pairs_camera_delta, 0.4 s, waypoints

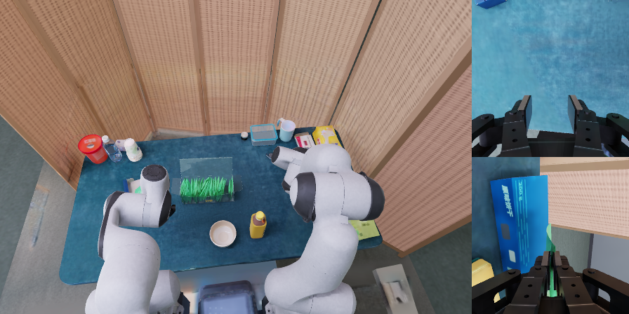R 434 90 1257, 85 31 44, 53 -54 -65, 3. L -304 233 1078, -20 57 79, 97 1 23, 36. Camera 1228, 2 -57 -82

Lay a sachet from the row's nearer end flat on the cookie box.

R: position x=+43 y=+1 z=+32 rotation rx=+1.4 ry=+6.5 rz=-4.9 grip=-3 | L: rotation rx=-0.1 ry=+0.0 rz=-0.1 grip=-1
